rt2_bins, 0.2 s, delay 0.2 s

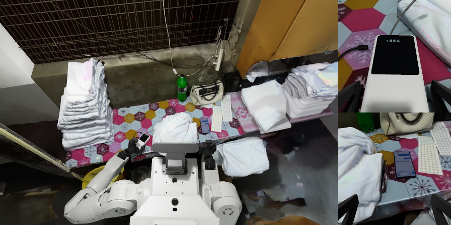R 453 -240 147, 93 0 -36, -1 -100 -1, 89. L 490 278 25, 74 -47 -48, -54 -84 0, 88. Camera -117 7 1425, 55 2 -84, 2 -100 -1

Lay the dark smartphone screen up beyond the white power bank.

0 128 128 128 128 128 128 2 126 130 136 129 128 128 0
